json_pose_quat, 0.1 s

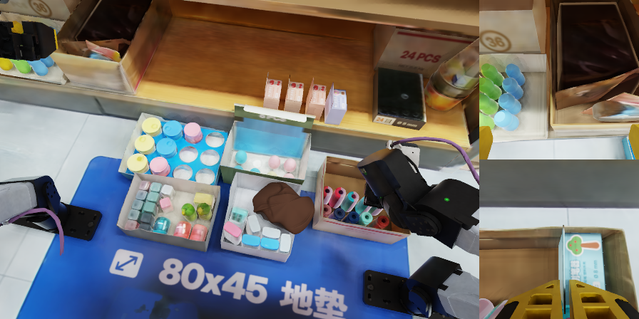R 204 -311 97, 64 -13 -75, -3 -99 14, 2. L 272 445 298, 82 0 -58, 0 -100 0, 93. Camera -125 -59 703, 46 10 -88, 21 -98 0
{"right": {"position": [0.204, -0.311, 0.097], "rotation": [0.071, 0.936, 0.009, 0.343], "gripper": 0.002}, "left": {"position": [0.272, 0.445, 0.298], "rotation": [0.000, -0.887, -0.002, -0.461], "gripper": 0.093}}

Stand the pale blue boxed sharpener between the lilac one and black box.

{"right": {"position": [0.199, -0.312, 0.138], "rotation": [0.061, 0.941, 0.021, 0.332], "gripper": 0.000}}
